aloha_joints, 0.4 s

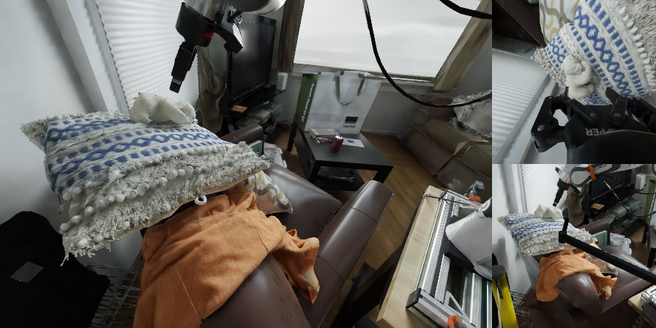R joints 16 33 14 -82 -7 141 -22, 727 384 587, 39 24 -89, -76 63 -17, 89. Camera 238 617 716, 56 -59 -58, -69 -72 7
[0.281, 0.568, 0.250, -1.435, -0.117, 2.466, -0.389, 1.00]

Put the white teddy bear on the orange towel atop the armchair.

[0.295, 0.653, 0.251, -1.314, -0.140, 2.474, -0.437, 1.00]
